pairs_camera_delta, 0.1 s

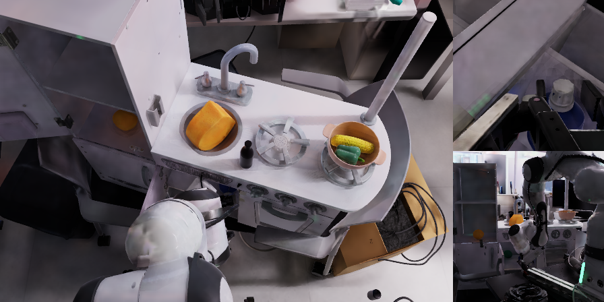R 2 147 1205, 50 -4 87, -84 22 49, 39. Camera 904, 0 -45 -89

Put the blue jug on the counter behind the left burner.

position x=-1 y=+1 z=+2 rotation rx=-0.3 ry=-0.6 rz=+0.0 grip=-39
